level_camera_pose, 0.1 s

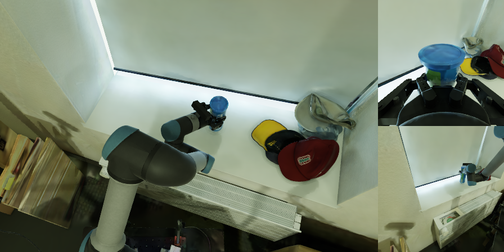R 130 1100 638, 72 42 55, 61 0 -80, 71. Camera 1257, 0 89 46, 100 0 0
R532775410572542555561500420071

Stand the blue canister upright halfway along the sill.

R532776410572542555561500421031
